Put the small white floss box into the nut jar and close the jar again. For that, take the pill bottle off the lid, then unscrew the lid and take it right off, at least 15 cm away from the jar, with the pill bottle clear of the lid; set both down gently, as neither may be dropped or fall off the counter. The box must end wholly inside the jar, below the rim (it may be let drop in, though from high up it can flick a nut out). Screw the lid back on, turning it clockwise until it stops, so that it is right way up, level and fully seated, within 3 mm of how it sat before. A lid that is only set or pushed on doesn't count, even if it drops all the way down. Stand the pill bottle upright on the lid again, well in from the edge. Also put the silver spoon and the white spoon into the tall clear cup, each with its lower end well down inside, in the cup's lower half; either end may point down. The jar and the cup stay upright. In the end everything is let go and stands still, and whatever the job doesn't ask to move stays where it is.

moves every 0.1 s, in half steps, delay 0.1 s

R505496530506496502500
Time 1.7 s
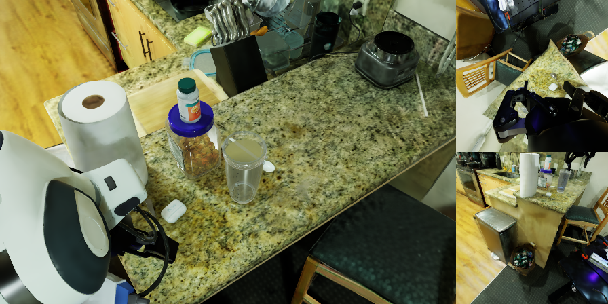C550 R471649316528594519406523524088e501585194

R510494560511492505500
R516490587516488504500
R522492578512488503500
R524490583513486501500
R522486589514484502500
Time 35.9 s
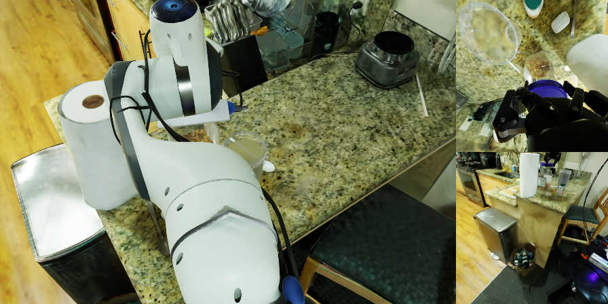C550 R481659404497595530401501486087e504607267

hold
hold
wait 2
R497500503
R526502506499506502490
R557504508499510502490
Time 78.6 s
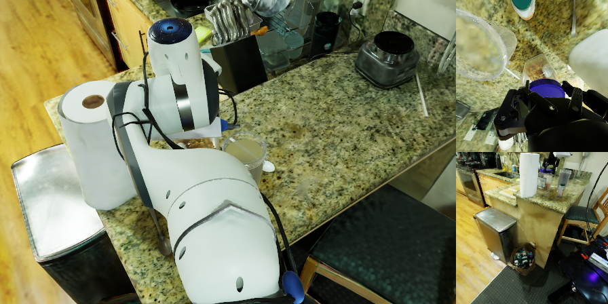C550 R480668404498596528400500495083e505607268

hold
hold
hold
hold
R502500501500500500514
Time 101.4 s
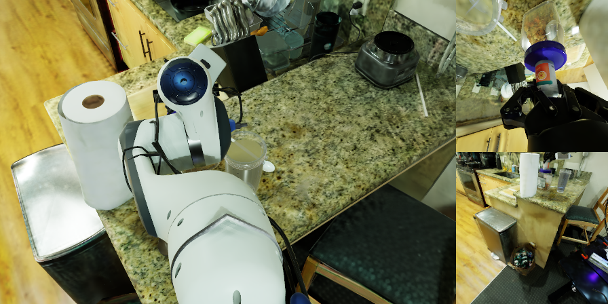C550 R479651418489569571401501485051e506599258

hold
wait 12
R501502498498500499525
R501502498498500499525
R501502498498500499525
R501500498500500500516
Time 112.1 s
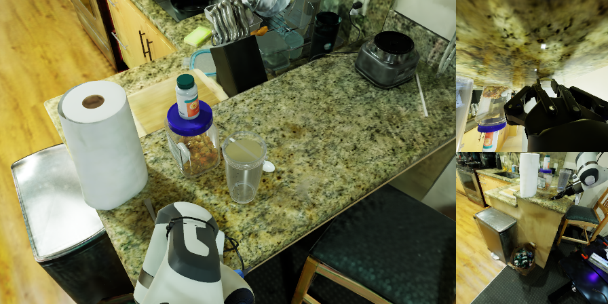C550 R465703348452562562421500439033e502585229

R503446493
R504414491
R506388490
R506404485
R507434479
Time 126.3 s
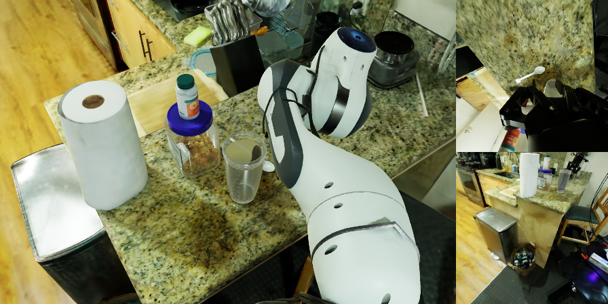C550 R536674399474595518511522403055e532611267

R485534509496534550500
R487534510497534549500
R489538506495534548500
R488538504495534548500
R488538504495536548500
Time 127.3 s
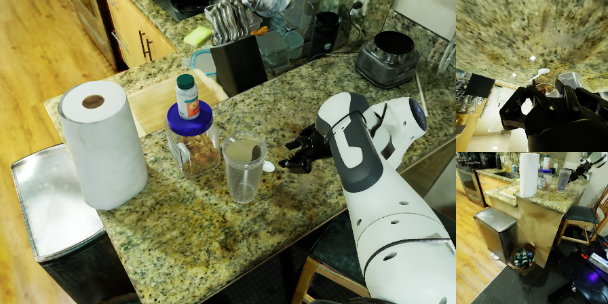C550 R538689402438572532463509408055e545618267

R484508498497514518500
R486510498498516521500
R488512497497516523500
R491514496498516521500
R491508496498512514500
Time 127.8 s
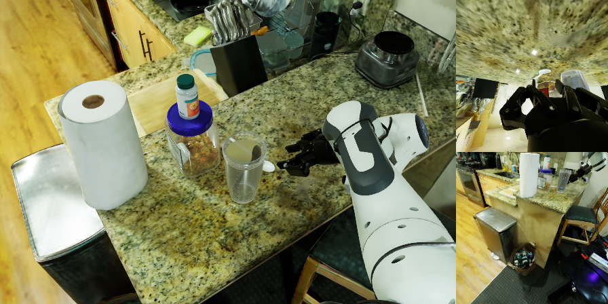C550 R537691402433565536455503411055e547619266

R489504495498508510500
R487498495500504506500
R485494494
R487494495
R487496495
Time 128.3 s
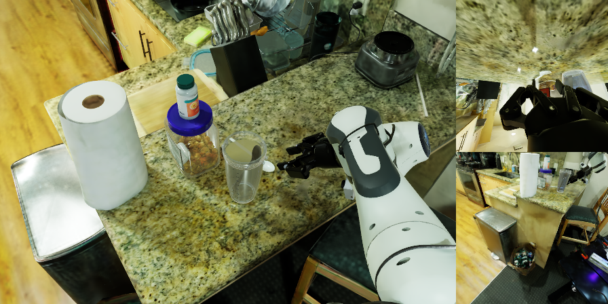C550 R538692403432563538452501412055e548620266

R490498492
R495498491
R497496492
R499494493
R500494494
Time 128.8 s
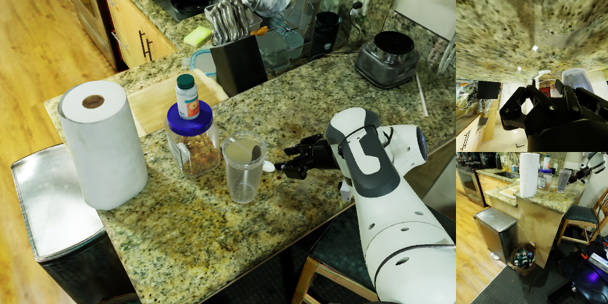C550 R536693402431561539450500413055e548619265

R502496496
hold
hold
R502504501
R502504501
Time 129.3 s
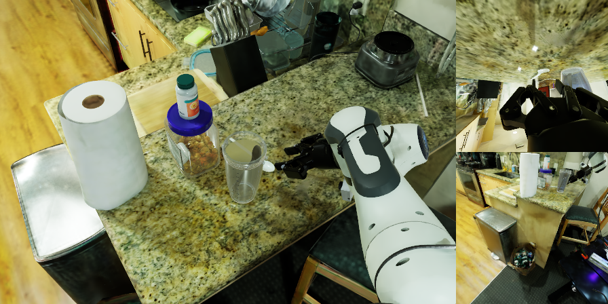C550 R536692402432562539451500413055e548618265

R501504503
hold
hold
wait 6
R483518510
R464534518
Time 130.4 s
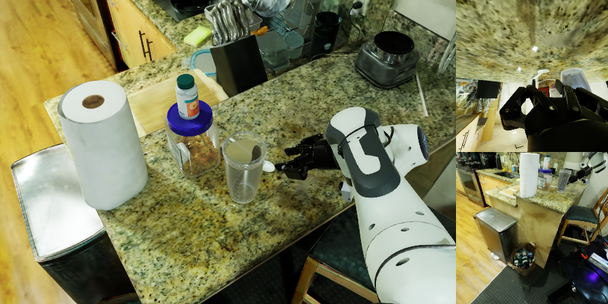C550 R536692401432562539451500413055e547618265

R454546522500498500500
R451552525
R459548522
R470540520
R480532518
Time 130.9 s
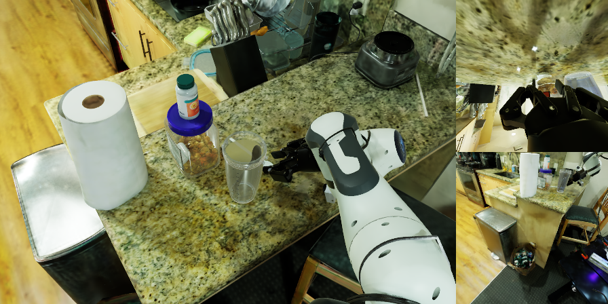C550 R528700405431562538452500412055e546621268

R485526515
R492516514
R497508512
R501502509
R503498508
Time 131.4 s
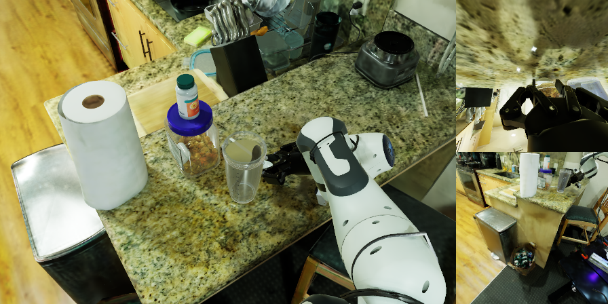C550 R525704406431562538452500412055e545623270

R503498508500498500460
R503498508500498500460
R501500507500498500460
R499502502500498500468
R498504499498498499473
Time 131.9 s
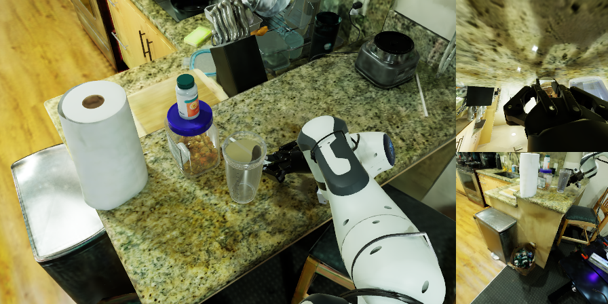C550 R525703407431561539451501413035e545624270

R500504496498498499474
R500504496498498499475
R500504494
R500502494
R500502496
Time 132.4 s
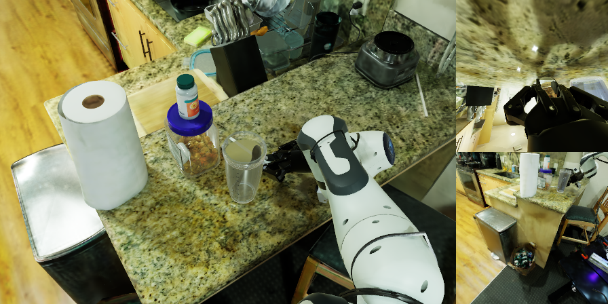C550 R525703408431562539452501412034e545624271

R500502496
R514474486
R528446475
R544414466
R555388460
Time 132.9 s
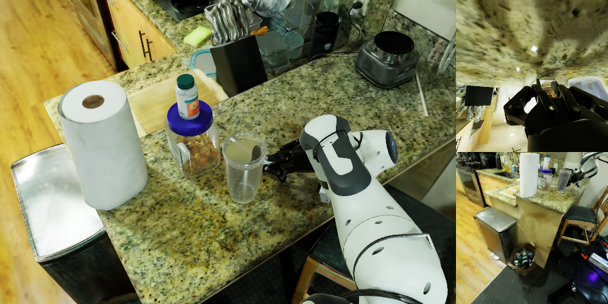C550 R527702406431562538453501412034e546624270

R540402467
R519430475
R500462485
R489482491
R489490491
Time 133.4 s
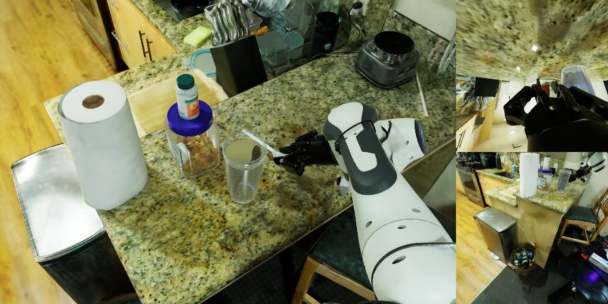C550 R534690403431562538453501412034e547619266

R493490491
R497490492
R502490494
R503492497
R504496500
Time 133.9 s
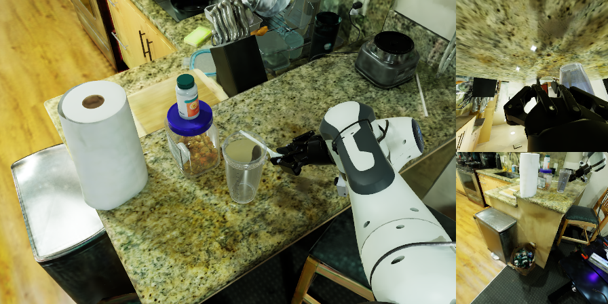C550 R533689402431562537453500412034e546617265

hold
R500502504
R500502506
R500500506
R500500504
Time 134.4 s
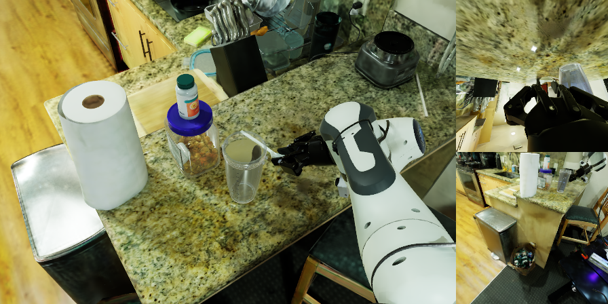C550 R533689401431562538452500412034e546616264

R500500504
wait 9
R504452506500494494490
R510404508502486486490
R511368505503480477490
R510354496500476470490
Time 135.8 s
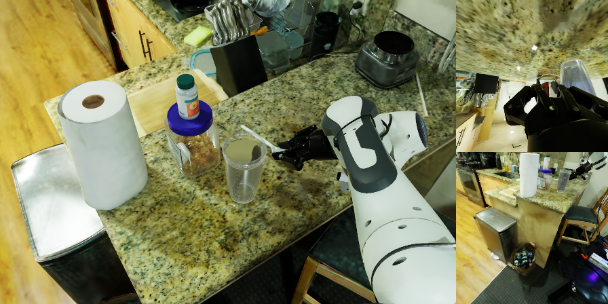C550 R534682403432562538454503411034e545616264

R502368479498472462490
R496388468496470457490
R491410459496468453490
R489424454497468451490
R489428452497468449490
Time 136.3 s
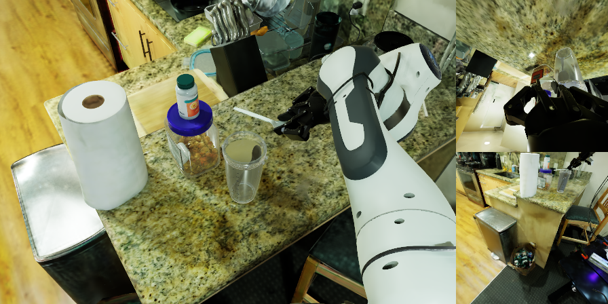C550 R531658401440574529473515405034e540613265

R491428449499466450490
R494426446500464448490
R499426445500462448490
R499426445501464446490
R500424448500464448490
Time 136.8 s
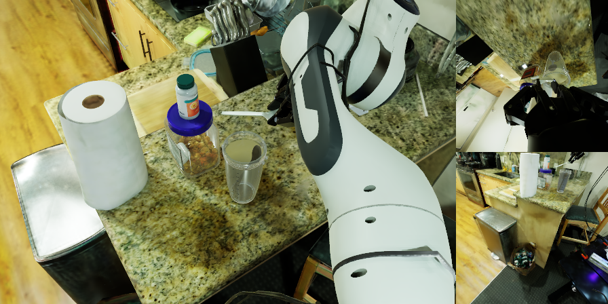C550 R525644394457588520499521402034e532608264

R500426448502464449490
R502424449502464449490
R503434456503464447490
R505442463501466446490
R504456474500466448490
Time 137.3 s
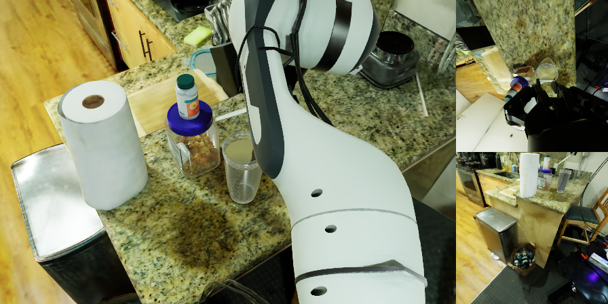C550 R521631387479596516528522406034e524604263

R503466482502466449490
R506474490502466449490
R508476492502466449490
R508476492502466449490
R507476494502466449490
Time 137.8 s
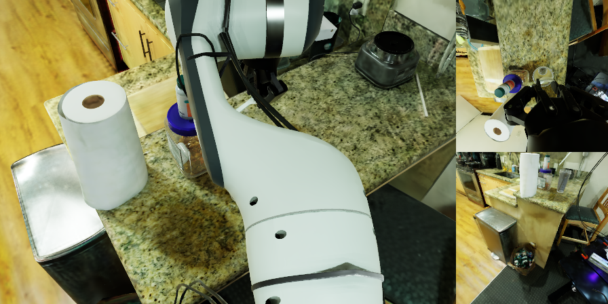C550 R516625386505598518556512418034e516602262

R507476494504468448490
R508474497505468446490
R509474495505466446490
R508474492505466446490
R509482493504468448490
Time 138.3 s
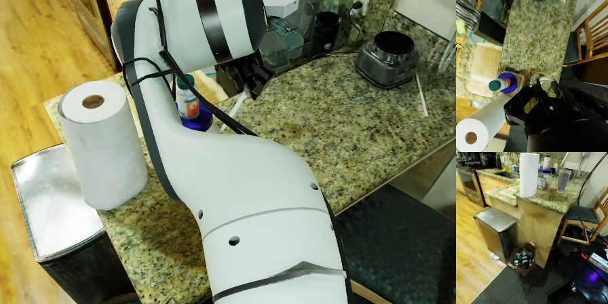C550 R512622388524594524573499431034e511600259

R510490491505472452490
R515520489503478460490
R519546486502486468490
R526570485501492477490
R529584482501498483490
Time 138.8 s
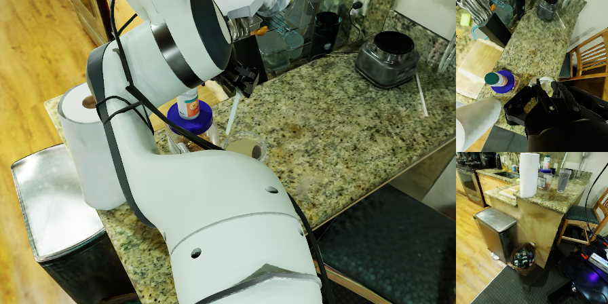C550 R509625389538587532582485444034e509595253

R532580481504502486490
R530596475500504489490
R525594480504506491490
R523586481506506492490
R522576483506506492490
